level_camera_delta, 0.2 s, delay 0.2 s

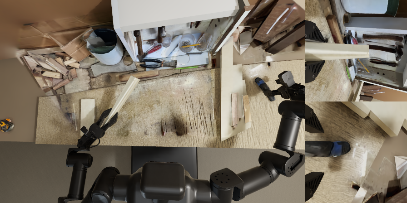R 620 1133 212, -11 94 34, 83 -10 55, 80. L -312 1097 57, 59 25 76, 80 -12 -58, 36. Camera 1201, -7 99 11, 100 7 0

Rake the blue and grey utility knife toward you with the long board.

R500500500500500500499 L286486441497419492464
